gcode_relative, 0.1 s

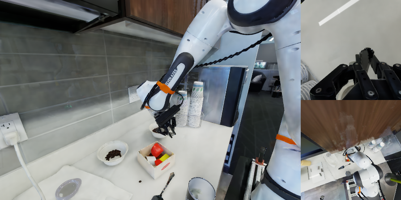R 449 -42 77, -33 -37 -87, 24 86 -45, 22. Camera 108 477 485, 67 -68 -30, -71 -70 -2

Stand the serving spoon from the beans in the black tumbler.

G91 G1 X-0.1 Y0.4 Z10.8 A0.0 B0.0 C0.0 S0.0
